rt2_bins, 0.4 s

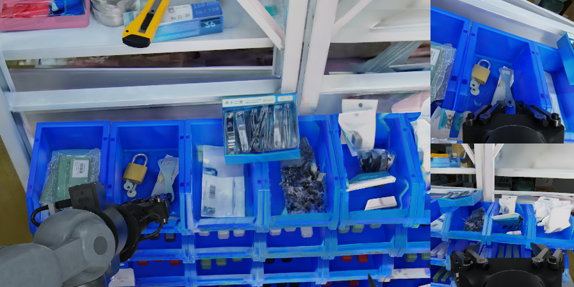R 531 -224 84, 95 12 -27, 13 -99 3, 89. L 703 115 29, 67 -33 -66, -5 -91 41, 16. Camera 138 56 968, 58 -2 -81, -4 -100 0

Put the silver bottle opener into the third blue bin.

0 128 128 128 128 128 128 0 128 123 123 128 128 128 206
